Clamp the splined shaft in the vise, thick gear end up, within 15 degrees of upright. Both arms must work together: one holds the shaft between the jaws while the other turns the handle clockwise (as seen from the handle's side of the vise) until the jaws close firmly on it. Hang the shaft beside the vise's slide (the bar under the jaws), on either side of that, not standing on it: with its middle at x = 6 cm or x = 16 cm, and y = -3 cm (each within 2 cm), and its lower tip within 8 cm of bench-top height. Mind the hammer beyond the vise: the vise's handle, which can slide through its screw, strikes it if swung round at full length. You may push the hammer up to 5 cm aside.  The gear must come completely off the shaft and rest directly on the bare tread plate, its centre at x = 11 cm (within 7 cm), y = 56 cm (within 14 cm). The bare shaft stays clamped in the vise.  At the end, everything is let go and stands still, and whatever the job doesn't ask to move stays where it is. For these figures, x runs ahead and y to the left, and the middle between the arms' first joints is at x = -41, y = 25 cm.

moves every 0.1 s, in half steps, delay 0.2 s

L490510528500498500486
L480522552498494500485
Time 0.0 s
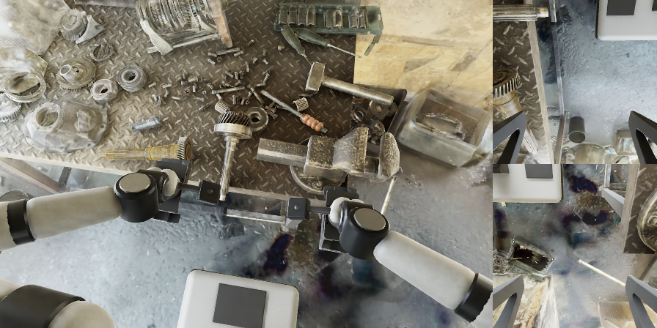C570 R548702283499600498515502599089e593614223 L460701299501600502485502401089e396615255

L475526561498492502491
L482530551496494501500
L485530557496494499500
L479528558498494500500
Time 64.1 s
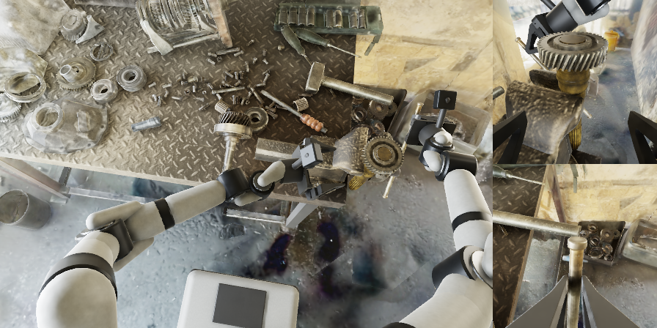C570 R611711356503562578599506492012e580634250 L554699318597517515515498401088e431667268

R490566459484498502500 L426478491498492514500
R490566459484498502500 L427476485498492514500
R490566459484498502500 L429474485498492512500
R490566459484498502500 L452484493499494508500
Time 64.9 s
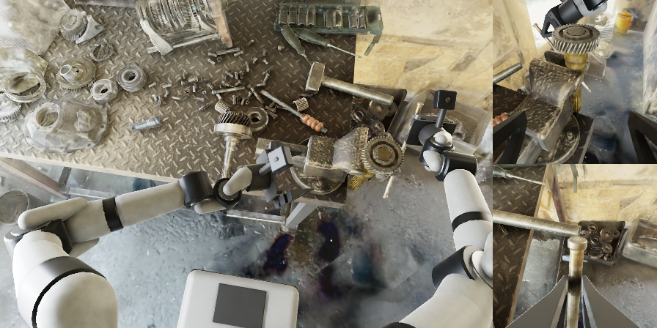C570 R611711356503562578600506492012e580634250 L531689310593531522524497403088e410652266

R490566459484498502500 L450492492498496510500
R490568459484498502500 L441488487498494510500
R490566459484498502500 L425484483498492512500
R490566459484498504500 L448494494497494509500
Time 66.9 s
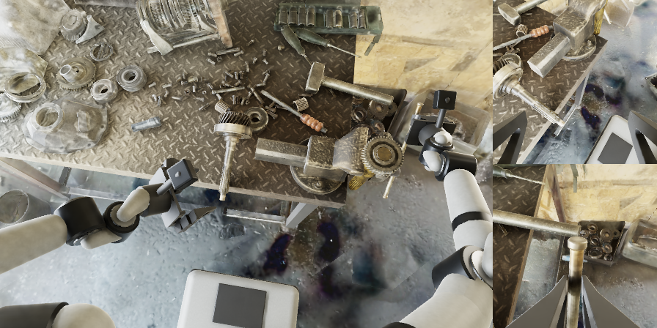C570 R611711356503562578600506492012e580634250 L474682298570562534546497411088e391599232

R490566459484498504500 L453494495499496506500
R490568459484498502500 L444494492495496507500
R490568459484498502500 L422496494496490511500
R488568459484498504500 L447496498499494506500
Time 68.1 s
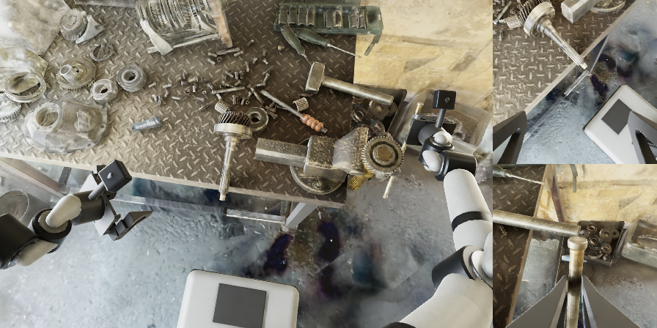C570 R611711356503562578600505492012e580634250 L441681295556574538558497419088e395589210

R490566459484498504500 L444498507497494507500
R489568457484498504500 L435496510497492507500
R489568457484498504500 L415498513495488509500
R490566459484498504500 L440498507497492505500
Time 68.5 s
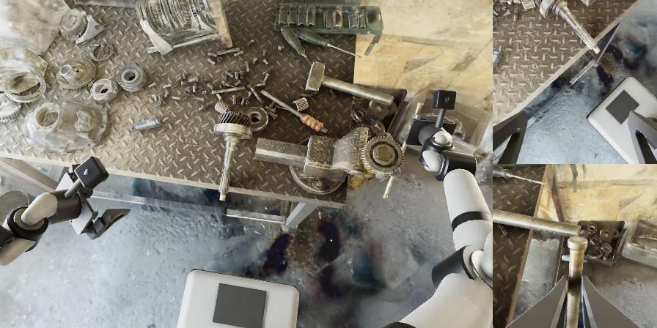C570 R611711356503562578600505492012e580634250 L429680296550577539563498422088e396588207

R490566459484498504500 L448498506497494505500
R490568459484498504500 L436498508495492505500
R489568457484500504500 L415498513495490507500
R489568457484500502500 L443498509497492505500
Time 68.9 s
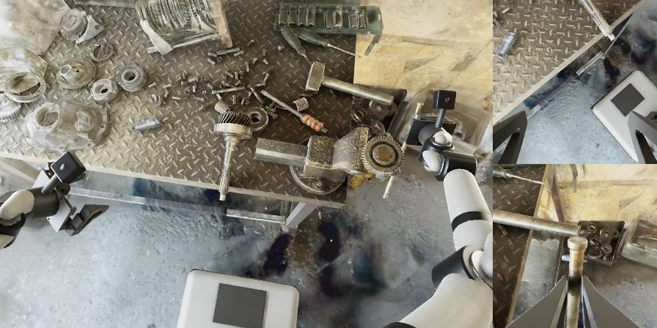C570 R611711356503562578600505492012e580634250 L417680298545580540568498427088e396588206

R490568459484498504500 L448500506497494505500
R494566458484500504500 L439498509495492505500
R489568457484498504500 L423500512495490507500
R487568457484498504500 L446502506497494505500
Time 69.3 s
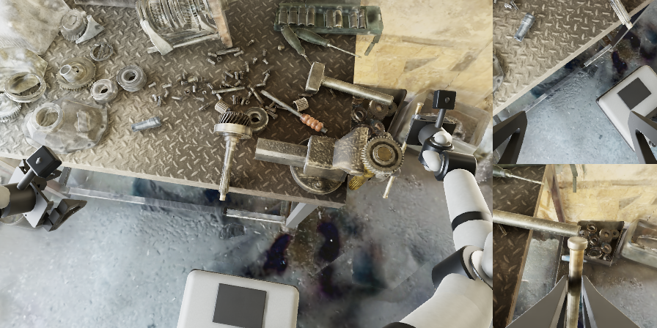C570 R611711356503562578600505492012e580634250 L405680299539583540573499431088e396587207

R488568459484498504500 L466502505496496503500
R490566459484498504500 L467498509496496503500
R490566459484498504500 L461498510
R489568457484498504500 L469500507498498502500
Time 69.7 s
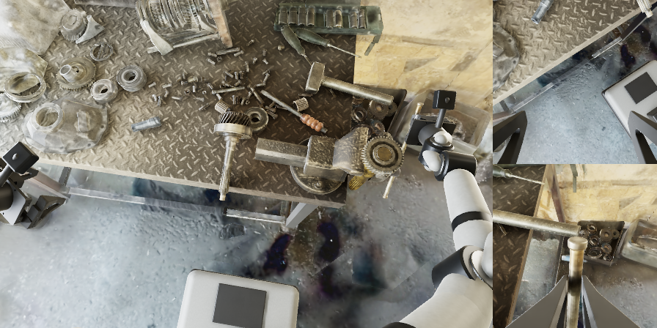C570 R611711356503562578600505492012e580634250 L395680300534585540576500435088e396587208

R489568457484498504500 L477502506498498500500
R490568459484498504500 L483498509
R490566459484498504500 L485498508498500500500
R489568457484500504500 L489498506
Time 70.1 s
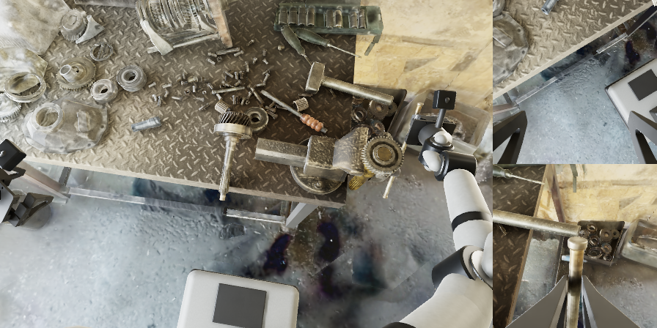C570 R611711356503562578600505492012e580634250 L389680300532586540578499437088e396587209

R489568457484500504500 L491496507
R490568459484498504500 L487500506500500502500
R493568457484498502500 L487498506
R487568457484498504500 L491498507500500502500
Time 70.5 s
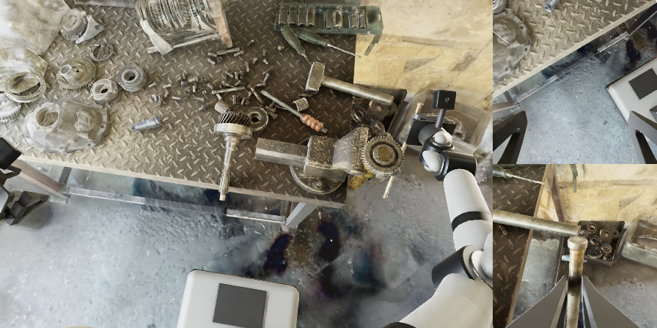C570 R611711356503562578600505492012e580634250 L387680300532586539578499438088e395587210

R490568459484498504500 L493498507
R490566459484498504500 L495498507
R489568457484498504500 L497498505
R489568457484498504500 L497498505
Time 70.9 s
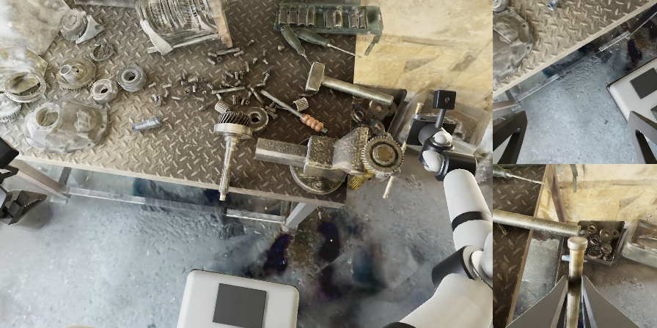C570 R611711356503562578600505492012e580634250 L387680300531586539578500438088e395587210

R489568457484498504500 L499498504
R489568457484498504500
R490568459484498504500
R490568459484500504500
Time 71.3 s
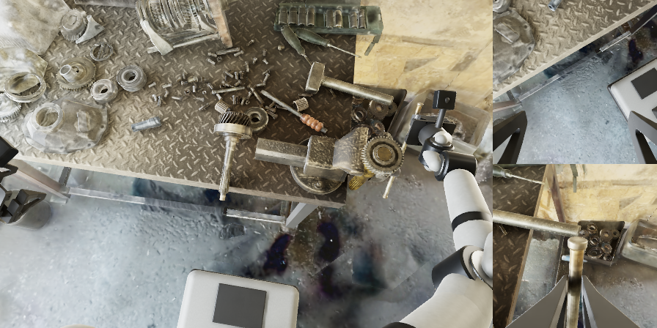C570 R611711356503562578600505492012e580634250 L386680301531586539578500438088e395587210

R489568457484500504500
R489568457484498504500
R489568457484498504500
R489568457484498504500
R490568459484498504500
R500500500500500500500
hold
R496518490
R494546475488498502500
R491562467486498502500
R491564465486498502500
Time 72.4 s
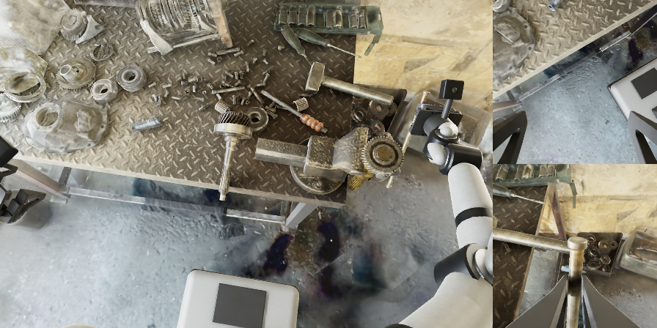C570 R612703361504557582600505492012e580632251 L386680301531586539578500438088e395587211

R491564465486498504500
R488578451486498504509
R484594438484498504500
R486612421482500503500
R485620413483500505500
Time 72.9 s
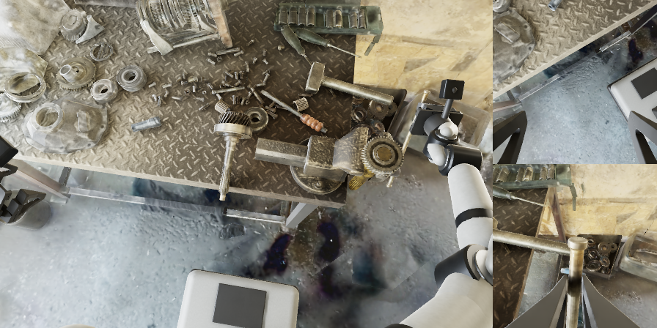C570 R612704359504556583600504493013e581633249 L386680301531586539578500438088e395587211

R489602427483500505500
R488596433483500505500
R486588437486500504500
R490588435486500504500
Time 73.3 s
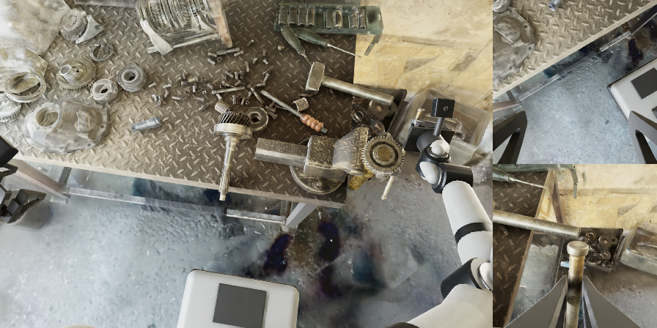C570 R610713353504557582600504493013e584636245 L386680301531586539578500438088e395587211

R494580438484500504500
R496568448486502504500
R498552458490502504500
R498550458490502504500
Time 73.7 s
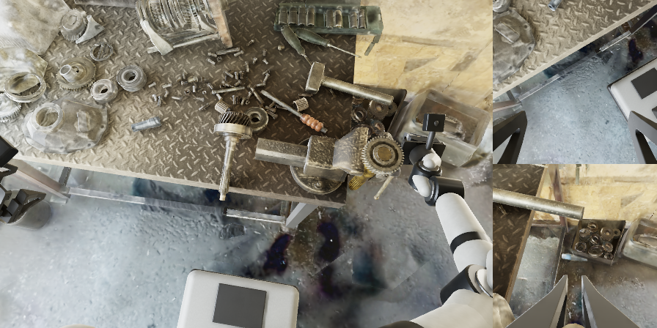C570 R608721347503559580600504493012e584638243 L386680301531586539578500438088e395587211

R497554456488502504500
R497554456488502504500
R496552458488500504500
R498550460488500504500
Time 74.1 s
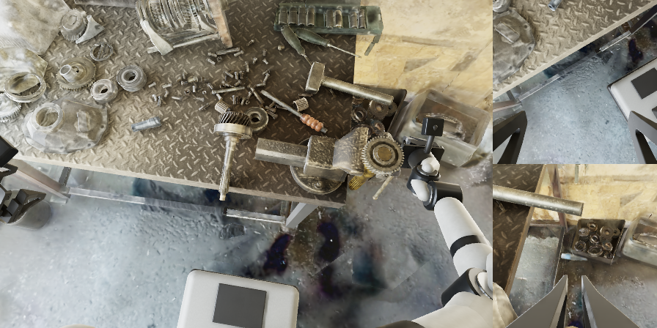C570 R608722345503559581600504493012e585639243 L386680301531586539578500438088e395587211

R496550460488500504500
R496548462490500504500
R496548462488500504500
R494548462488500504500
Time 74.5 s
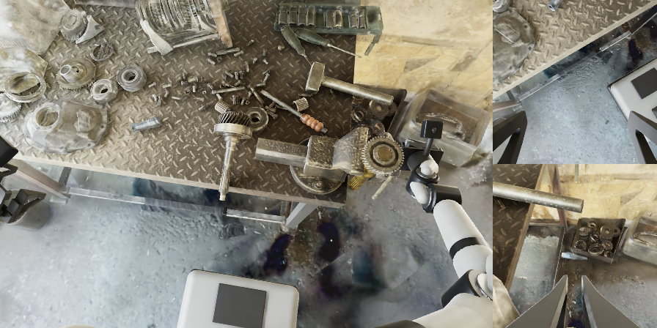C570 R608723345503559581600504493012e585639242 L386680301531586539578500438088e395587211

R492548463488500504500
R496548462486500504500
R498550462486502504500
R496550462486500504500
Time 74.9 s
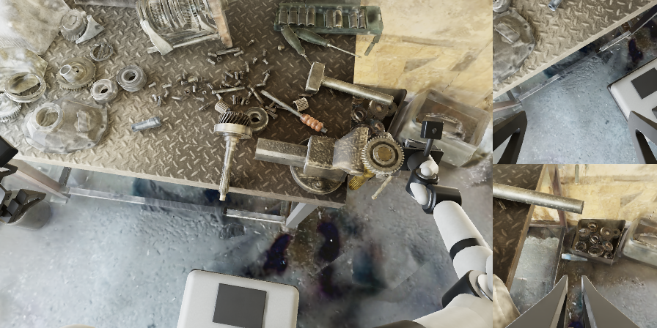C570 R608723345503558581600504493012e585639242 L386680301531586539578500438088e395587211

R494548464486500504500
R493548465486500504500
R494548464488500504500
R494546464488500504500
R492548463486500504500
R493548465486500504500
R496550462486500504500
R500500500500500500500
R500500500
R501504496
R501508494
R500514490
R500514490
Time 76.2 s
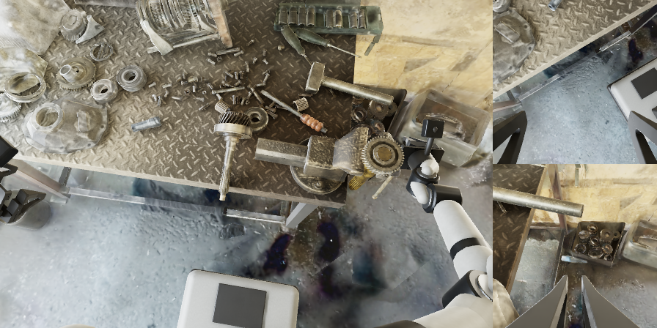C570 R608722346503557582600504493012e585639242 L386680301531586539578500438088e395587211

R500514490
R497498496510494500500
R496482503524488498500
R498488498528484500500
R496506488524484500500
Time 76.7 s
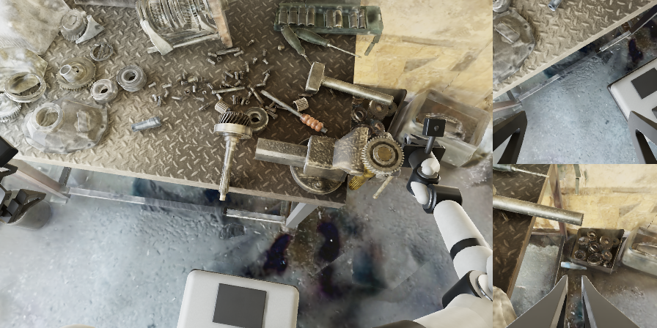C570 R608716349502547588600503497012e585640241 L386680301531586539578500438088e395587211

R496518484522486501500
R494522485522486501500
R497534480508492501500
R501542478
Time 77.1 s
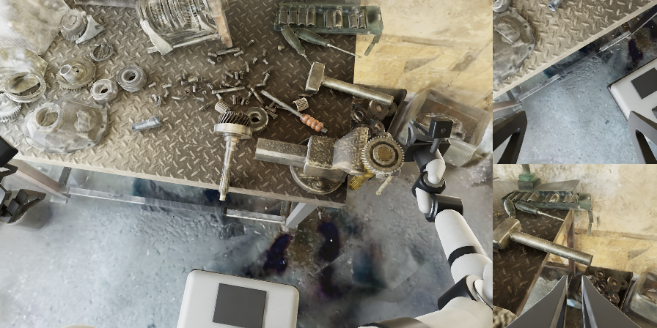C570 R607709352490523597600500510013e585644240 L386680301531586539578500438088e395587211

R503538481492502503500
R503536481492502503500
R503536481490502502500
R503534481490502502500
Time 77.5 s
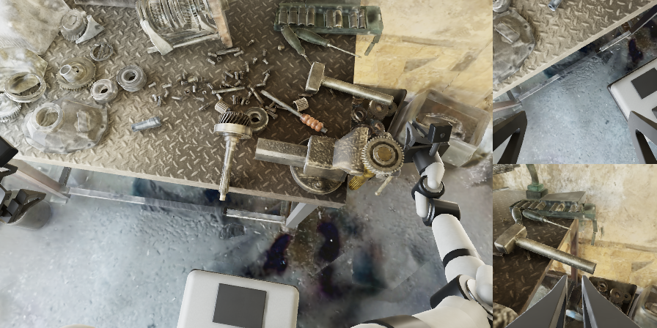C570 R606710352489522597599500511013e584647241 L386680301531587539578500438088e395587211

R503534481490502502500
R501534482490502504500
R501534482490502504500
R503534481490502502500
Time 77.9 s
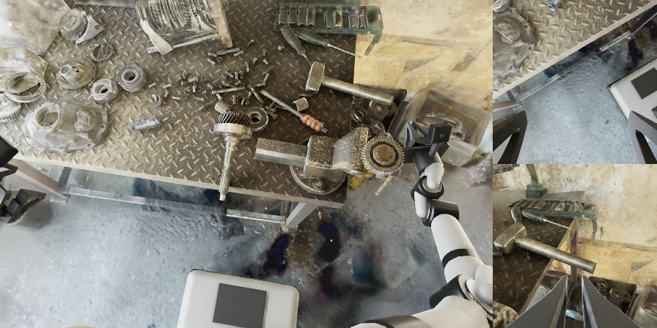C570 R606710352490522597599500511013e584647241 L386680301531587539578500438088e395587211

R505534481490502502500
R503534481490502502500
R501534482490500502500
R503534481490500502500
R501532482490500504500
R499528468497500505517
R495524452503498504517
R493528440505496503511
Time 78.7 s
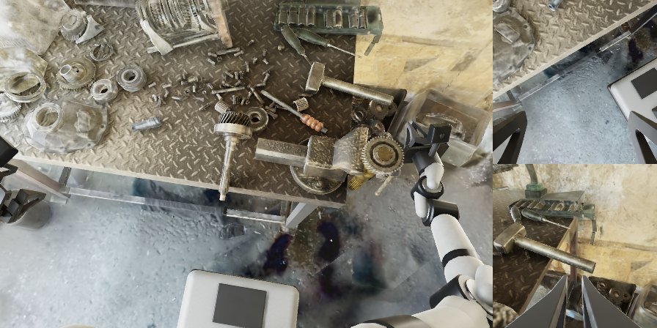C570 R607709351490520597599499510018e585647239 L386680301531587539578500438088e395587211

R484542436501496506500
R483544432499496506500
R485542429497494507500
R490542425489492506500
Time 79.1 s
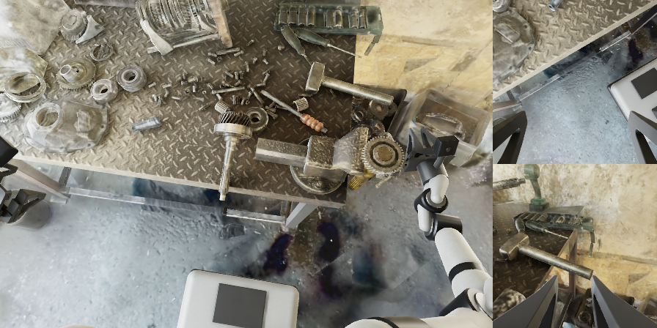C570 R607706343488510599599498512029e588646234 L386680301531587539578500438088e395587211

R495542418480492503500
R504534418469488499500
R509524426461486496500
R513506439458484492500
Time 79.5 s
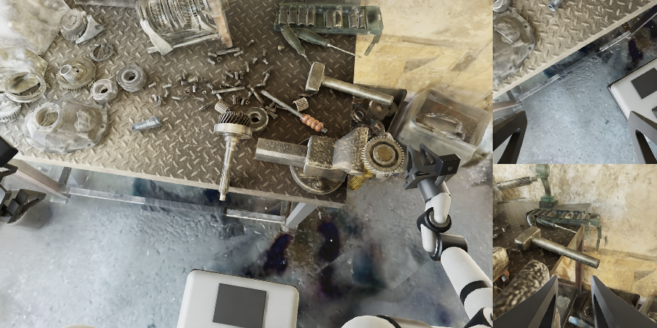C570 R605708331482516597598499518030e592640227 L386680301531587539578500438088e395587211

R522494446462486490500
R524496446462488490500
R530500443460490488500
R529502441459490486500
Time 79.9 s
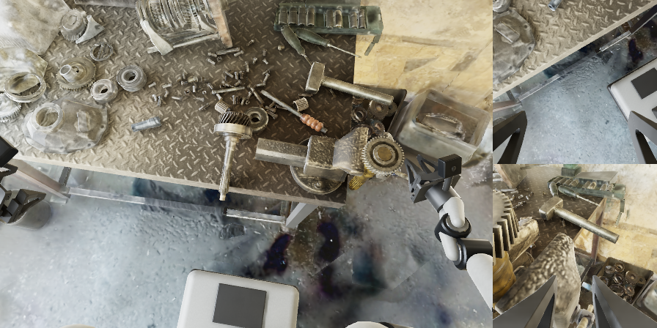C570 R601705325469538587594501533031e594627222 L386680301531587539578500438088e395587211

R529504439459492486500
R526506435459492484500
R522506434461492482500
R512508433461492482500
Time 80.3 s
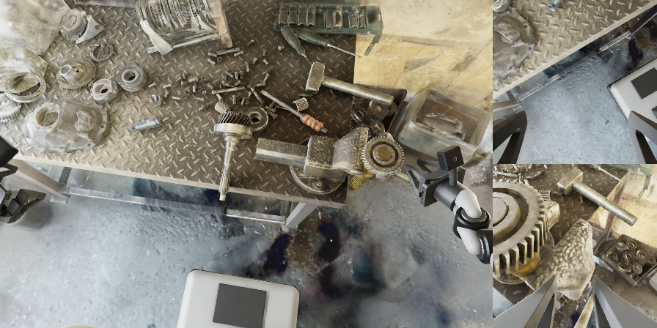C570 R599701319463558573589501545031e594616219 L386680301531587539578500438088e395587211

R504512435459492484500
R494514438461492486500
R489516445468494489500
R485526444470494492500
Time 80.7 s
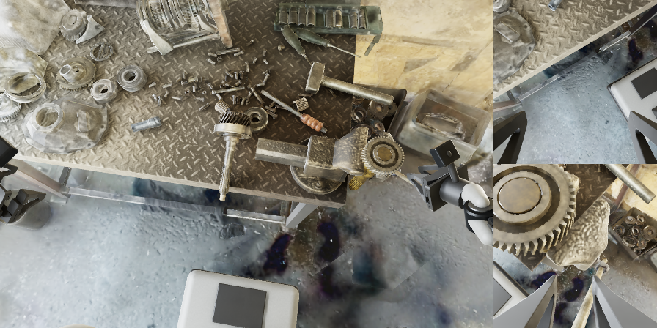C570 R598697313466575556585499553031e593608216 L386680301531587539578500438088e395587211

R484542446473498498500
R483548444474498500500
R486546446474498500500
R482542448474496500500
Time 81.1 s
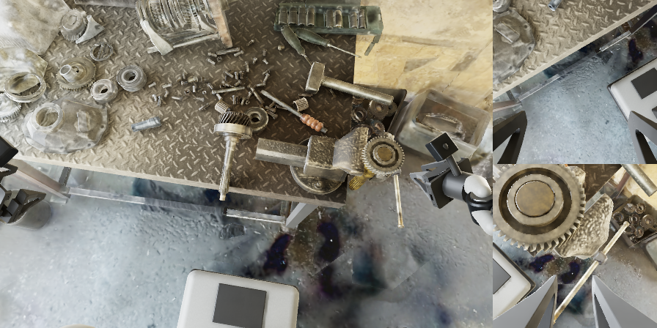C570 R597694311470581550584497555030e592604215 L386680301531587539578500438088e395587211

R482542450476498502500
R482544450478498501500
R484546450478498501500
R484546450476500502500
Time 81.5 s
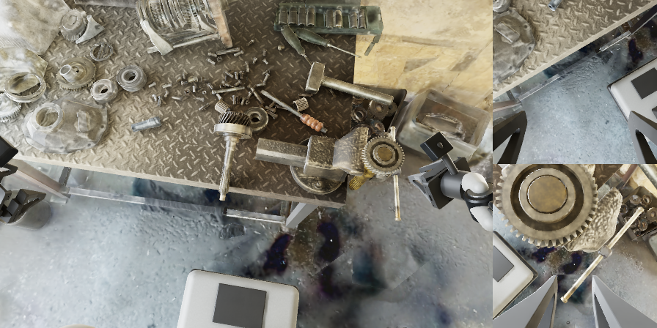C570 R595693310471585545582497558030e592603215 L386680301531587539578500438088e395587211

R484546450478500501500
R487544453480500503500
R493546455483502505500
R497546456483502505500
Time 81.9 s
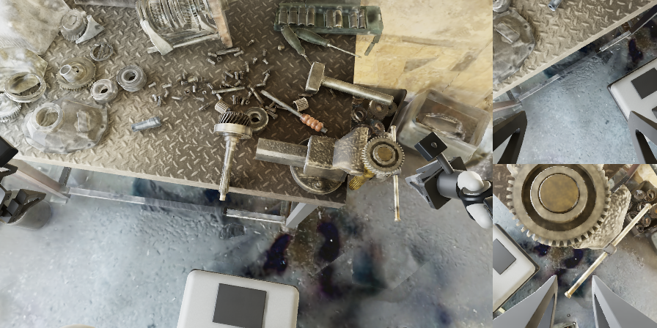C570 R593693309472587541580498559030e592602215 L386680301531587539578500438088e395587211

R495546456483502505500
R495546456484504504500
R497534468488504504500
R501522480492502501500
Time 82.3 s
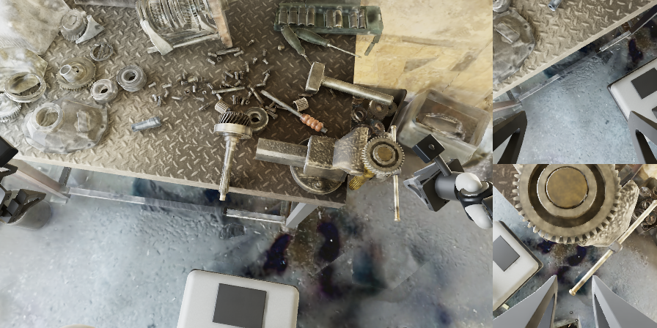C570 R593695306471588537580501560030e592602215 L386680301531587539578500438088e395587211

R500512490
R499506494
R499506494
R499504496
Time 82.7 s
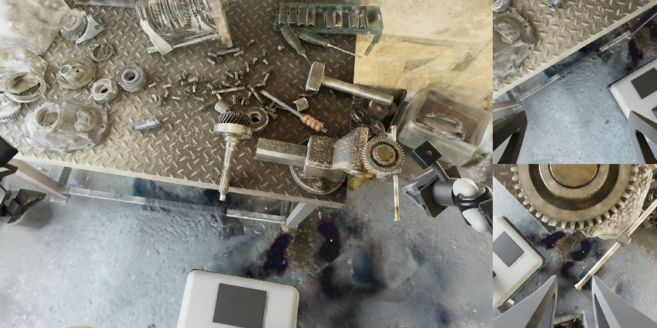C570 R593697304471589535581503559030e592603215 L386680301531587539578500438088e395587211

hold
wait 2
R508524487506516501509
R514548476512530502509
R518566461512536502507
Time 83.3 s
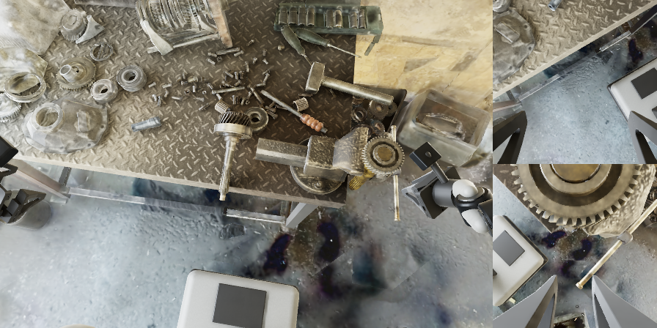C570 R593699304472588537583503556033e592604215 L386680301531587539578500438088e395587211

R520564462510536502500
R518556471514536502500
R516558473514536502500
R515564469512536502500
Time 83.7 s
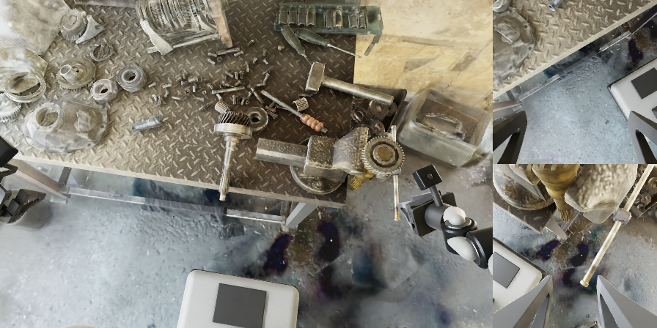C570 R596711297482584551594500534039e593608213 L386680301531587539578500438088e395587211

R516564473514536502500
R515566481514536502500
R514572484512536502500
R508570499510532502500
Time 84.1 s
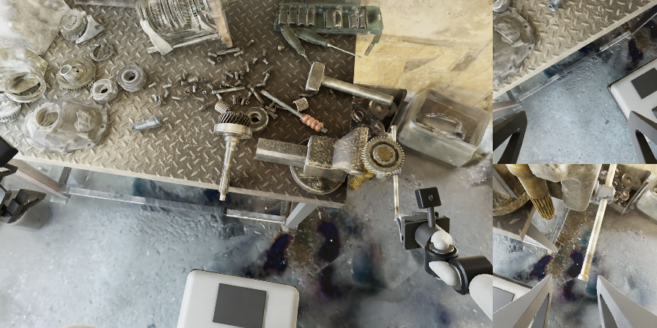C570 R599723292495578562600499509039e594615214 L386680301531587539578500438088e395587211

R503562508510526502500
R502548516510520502500
R502528516508514501500
R504522516504508499500
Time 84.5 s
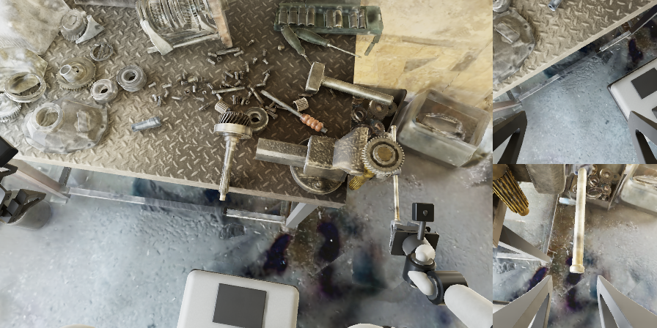C570 R601736291506574567600500491039e595625218 L386680301531587539578500438088e395587211

R505516521
R504514524
R501512518502502502500
R500510514
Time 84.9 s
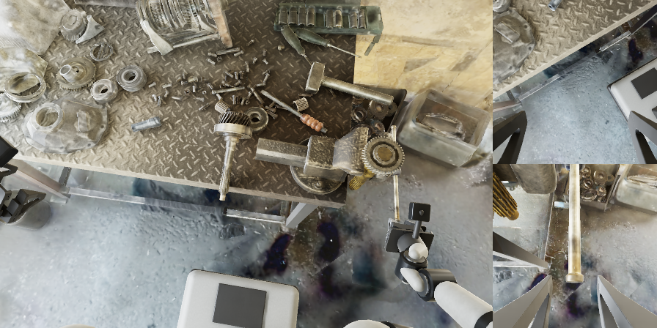C570 R602740294509573568599500487039e594631220 L386680301531587539578500438088e395587211

R502508514
R500506514502502500500
R500506514
R500508512
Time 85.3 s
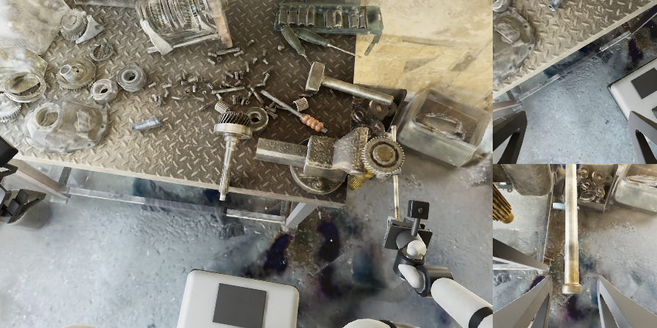C570 R602742295509573568599500486039e594633221 L386680301531587539578500438088e395587211

R504506512
R501502508
R499498506
R499496506
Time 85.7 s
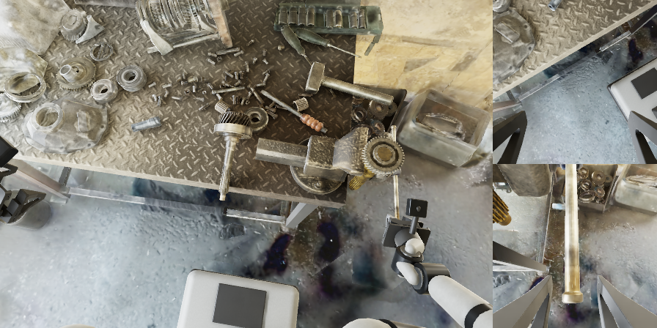C570 R602744296510573568599500486039e593635222 L386680301531587539578500438088e395587211

R499496506
R501498506
R501498506
R499498504
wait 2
R500500500502502500460
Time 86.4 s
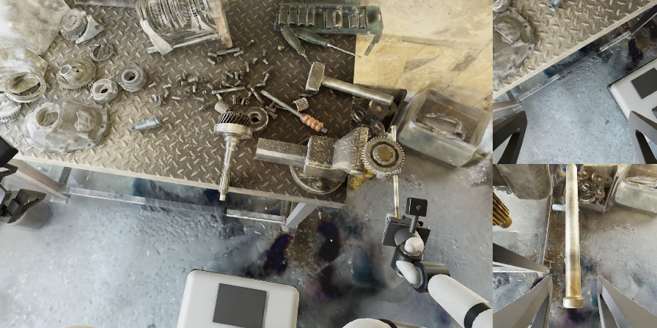C570 R602743297510572568599500486039e593635222 L386680301531587539578500438088e395587211

R500500500502502500460
R500500500500500500474
R500500500500500500489
R500498502500500500489
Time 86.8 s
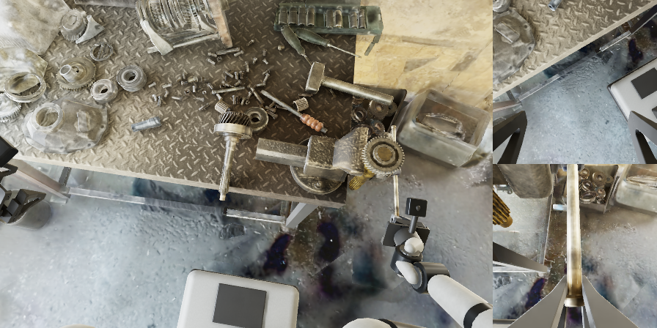C570 R602744297510572568599501486011e593635222 L386680301531587539578500438088e395587211

R500498502500500500489
R500482502486500502490
R500466502472500504490
R501448508466500505490
R504442516466500505490
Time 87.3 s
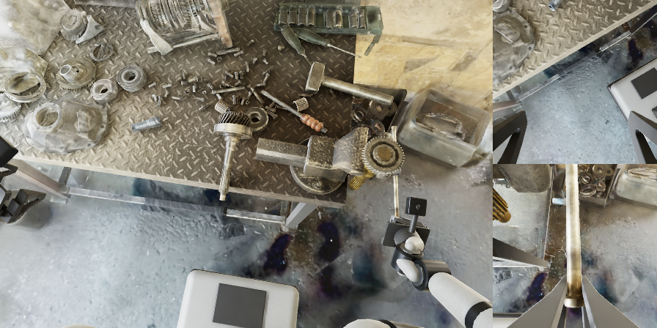C570 R602743296508580560599501485012e593632223 L386680301531587539578500438088e395587211

R505444519466500505490
R506444523468500505490
R503444532470498505490
R505444534468498505490
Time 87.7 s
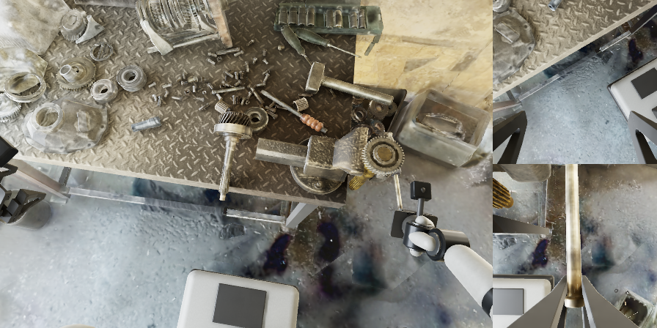C570 R602735295504593536599501485012e593624226 L386680301531587539578500438088e395587211

R507458531484500500490
R507472529
R508478523508500497490
R510478523508500497490
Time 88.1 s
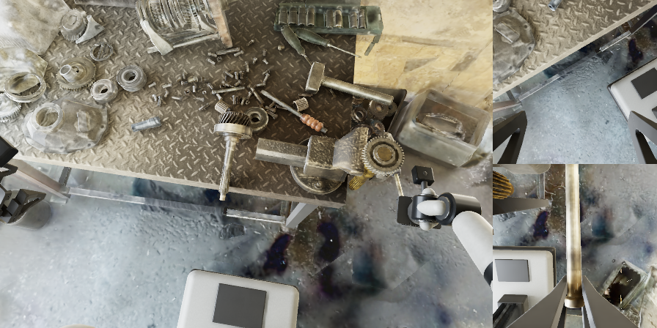C570 R602731296502598520599501485012e591623231 L386680301531587539578500438088e395587211

R508478523508500497490
R508478523508500497490
R507480521506500497490
R505482519
R504486516
R504492510
